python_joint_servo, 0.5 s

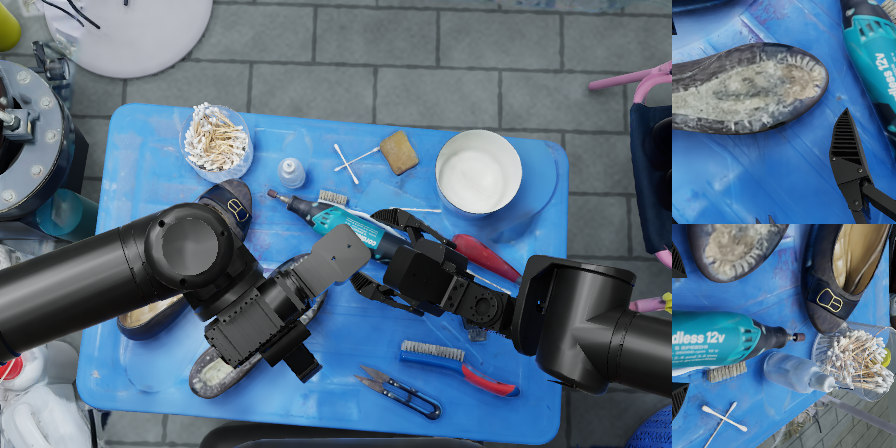R joints -27 -48 84 -99 -29 9 -10, 326 -53 41, 48 61 -64, 85 -49 17, 67. L joints -46 32 -80 -106 123 72 77, 223 65 107, 0 0 -100, -82 -58 0, 94. Camera 171 -3 1089, 17 -1 -98, -7 -100 0
right.servo_j([-0.465, -0.832, 1.471, -1.727, -0.499, 0.150, -0.175])
right.gripper.move(0.067)
left.servo_j([-0.798, 0.553, -1.398, -1.852, 2.145, 1.254, 1.339])
left.gripper.move(0.094)

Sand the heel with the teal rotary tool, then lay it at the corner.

right.servo_j([-0.473, -0.769, 1.466, -1.645, -0.493, 0.140, -0.163])
right.gripper.move(0.066)
